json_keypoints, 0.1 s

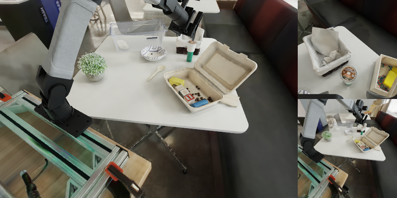R 577 -163 153, 79 -21 -58, -26 -96 -1, 74. Camera -118 -393 450, 60 39 -70, 52 -85 -3
{"arm": {"points": [482.0, -137.4, 221.7, 589.2, -117.2, 153.0, 564.4, -207.8, 152.1]}}

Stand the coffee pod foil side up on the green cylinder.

{"arm": {"points": [481.1, -138.6, 227.9, 588.8, -118.4, 160.1, 564.1, -209.1, 159.0]}}
